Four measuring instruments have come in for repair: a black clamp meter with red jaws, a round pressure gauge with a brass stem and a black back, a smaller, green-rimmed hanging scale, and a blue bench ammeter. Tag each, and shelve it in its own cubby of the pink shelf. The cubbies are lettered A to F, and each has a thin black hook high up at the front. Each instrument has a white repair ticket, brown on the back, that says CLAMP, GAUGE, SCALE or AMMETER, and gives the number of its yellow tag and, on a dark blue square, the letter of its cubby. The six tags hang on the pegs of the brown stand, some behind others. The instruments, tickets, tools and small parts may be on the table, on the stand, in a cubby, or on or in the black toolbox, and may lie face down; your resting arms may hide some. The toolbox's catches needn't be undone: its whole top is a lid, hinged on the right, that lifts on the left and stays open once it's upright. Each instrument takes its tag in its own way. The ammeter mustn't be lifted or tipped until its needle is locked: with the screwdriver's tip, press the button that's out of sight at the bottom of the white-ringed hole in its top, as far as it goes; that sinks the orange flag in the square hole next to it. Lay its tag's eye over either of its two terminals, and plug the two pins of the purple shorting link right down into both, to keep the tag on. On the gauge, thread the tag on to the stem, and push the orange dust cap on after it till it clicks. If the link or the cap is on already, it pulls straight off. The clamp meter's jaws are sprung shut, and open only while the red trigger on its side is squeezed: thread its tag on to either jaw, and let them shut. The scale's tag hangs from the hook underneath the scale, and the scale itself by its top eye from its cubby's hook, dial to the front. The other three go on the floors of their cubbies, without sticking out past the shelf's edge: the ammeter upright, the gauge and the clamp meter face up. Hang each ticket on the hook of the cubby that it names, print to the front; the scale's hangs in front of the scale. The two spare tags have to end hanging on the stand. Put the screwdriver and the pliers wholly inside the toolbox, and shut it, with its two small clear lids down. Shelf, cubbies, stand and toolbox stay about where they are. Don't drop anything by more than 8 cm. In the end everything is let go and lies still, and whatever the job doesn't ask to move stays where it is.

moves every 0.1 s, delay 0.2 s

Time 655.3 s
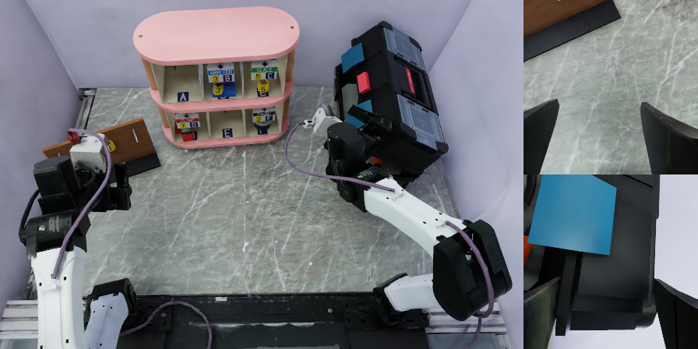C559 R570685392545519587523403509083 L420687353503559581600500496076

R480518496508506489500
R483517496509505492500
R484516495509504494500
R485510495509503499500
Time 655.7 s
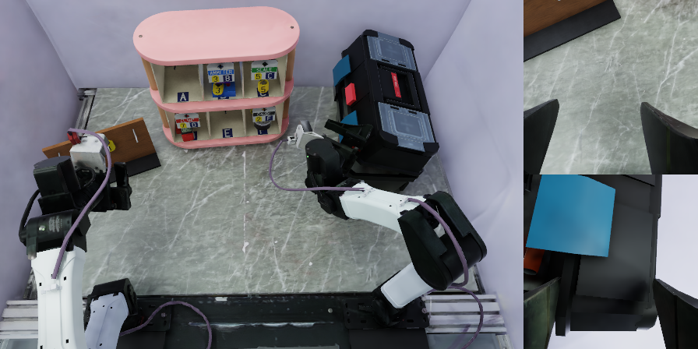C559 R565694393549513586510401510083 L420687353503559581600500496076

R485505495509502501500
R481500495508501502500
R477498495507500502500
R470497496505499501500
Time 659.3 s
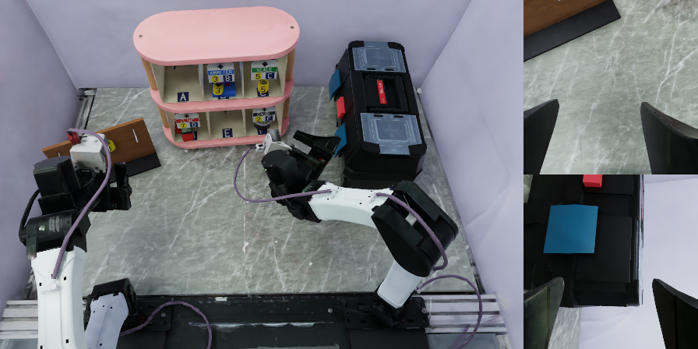C559 R547694386544520588531405506083 L420687353503559581600500496076

R515492447484499546500
R513493449484499545500
R511493451484499544500
R510490453484498543500
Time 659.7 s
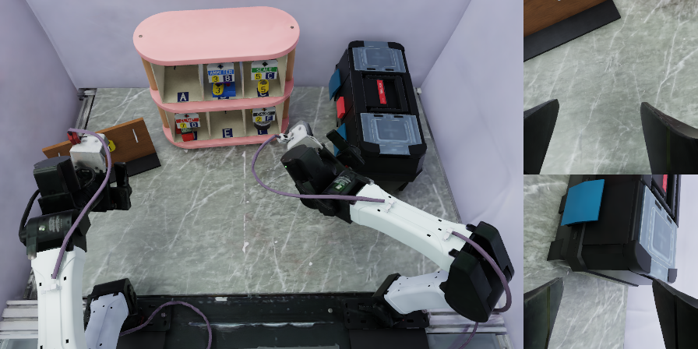C559 R551687371526544586570430514083 L420687353503559581600500496076

R509486455485498543500
R507483455486496542500
R504482455487494540500
R503477463493495533500
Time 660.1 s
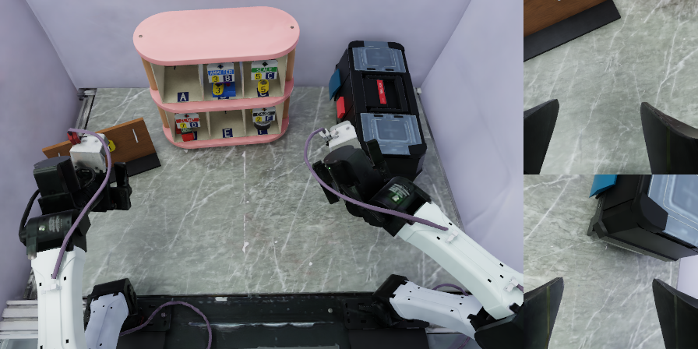C559 R557682358505559581592467519083 L420687353503559581600500496076

R502471472499496526500
R497477484501496516500
R494486494500497509500
R493494499500497504500
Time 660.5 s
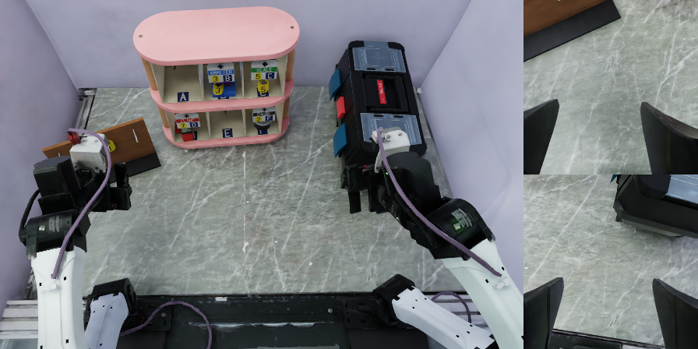C559 R561674348487559580598495519083 L420687353503559581600500496076

R495495501500498503500
R495493503501498502500
R496493503501498502500
R496493503
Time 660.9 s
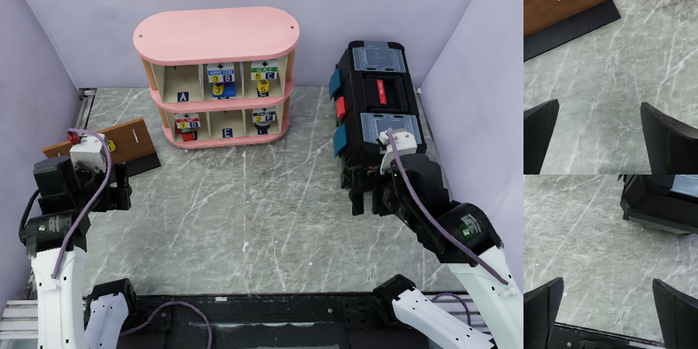C559 R560675347485560579598497521083 L420687353503559581600500496076

R498494503
R499496503
R500497503
R500498502
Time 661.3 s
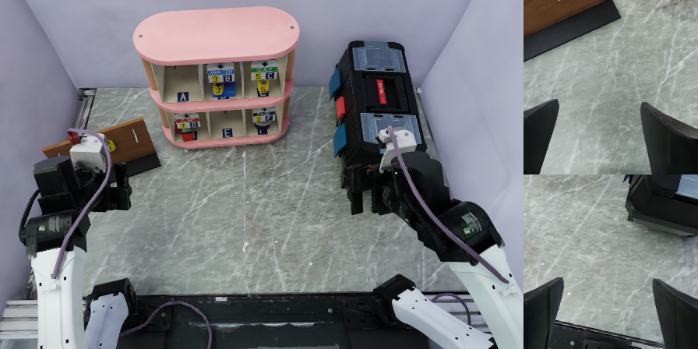C559 R559674347483560578598499522083 L420687353503559581600500496076

R500498502
R500498502
R500498502
R500498502
R500498501
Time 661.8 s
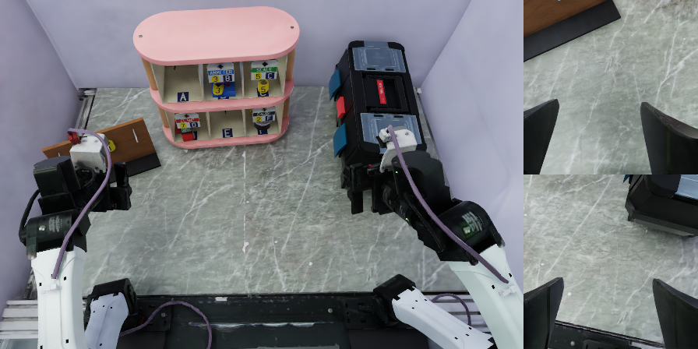C559 R559674347483560578598499522083 L420687353503559581600500496076

hold
hold
hold
hold
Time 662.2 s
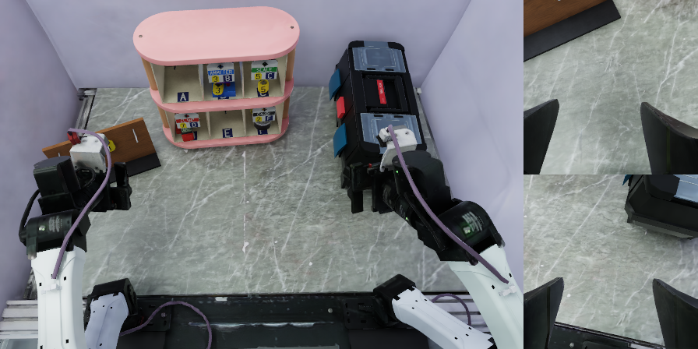C559 R559673348483559579597499522083 L420687353503559581600500496076

hold
hold
hold
hold
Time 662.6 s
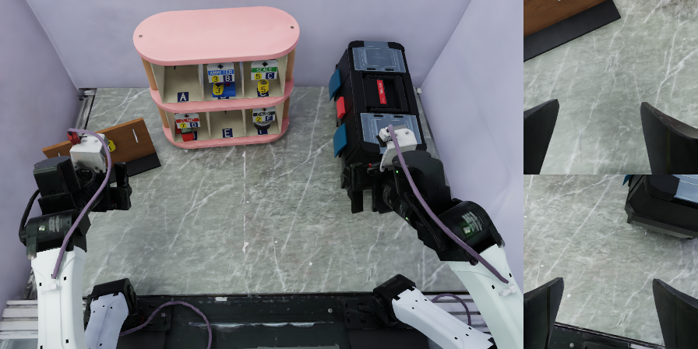C559 R559673348483559579597499522083 L420687353503559581600500496076

hold
hold
hold
hold
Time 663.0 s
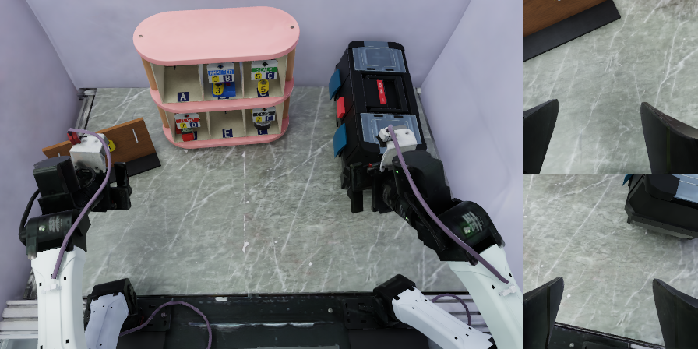C559 R559673348483559579597499522083 L420687353503559581600500496076

hold
hold
hold
hold
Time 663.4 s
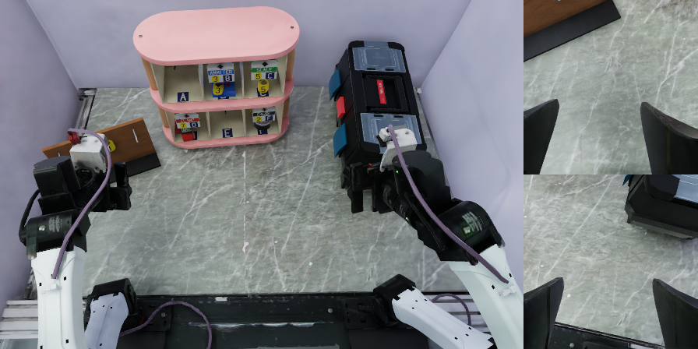C559 R559673348483559579597499522083 L420687353503559581600500496076

done
